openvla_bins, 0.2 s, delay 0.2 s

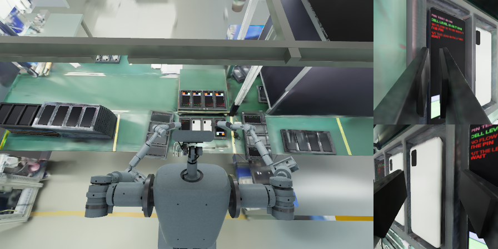R 241 8 1440, -64 -4 77, 73 29 62, 55. L -59 12 1442, 54 -5 84, 82 -22 -53, 9. Camera 1359, 1 -42 -91

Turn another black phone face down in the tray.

148 133 126 126 190 101 159 128 128 128 128 128 128 28
